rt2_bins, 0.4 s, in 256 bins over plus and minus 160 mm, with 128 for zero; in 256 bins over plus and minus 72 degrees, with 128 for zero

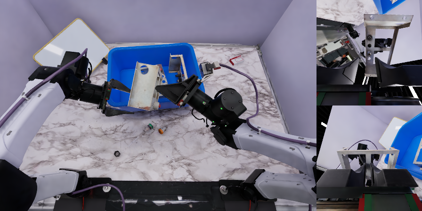R 271 20 272, 56 81 20, 46 -9 -88, 15. L 227 114 256, 1 -90 -43, 88 -20 44, 55. Camera -24 32 715, 47 0 -89, 1 -100 1

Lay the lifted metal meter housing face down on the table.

0 128 128 128 128 128 128 255 128 128 128 128 128 128 98
